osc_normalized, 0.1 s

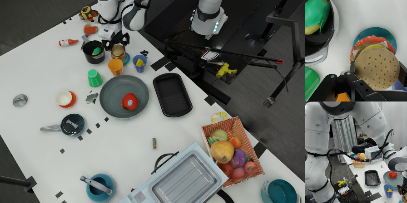R 453 -247 88, 1 1 -100, -87 49 0, 64. Camera 968 416 1081, -35 -29 -89, -63 77 0

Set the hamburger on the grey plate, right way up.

[0.083, 0.071, 0.122, 0.000, 0.000, 0.000, 0.43]
